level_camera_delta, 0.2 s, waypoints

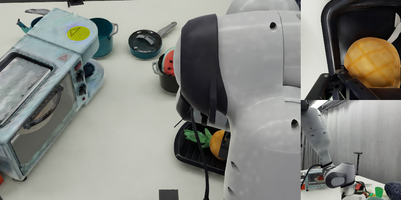R 208 920 611, 0 100 1, -41 1 -91, 71. Camera 955, 0 76 65, 100 0 0

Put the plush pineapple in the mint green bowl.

R503438499500504501460
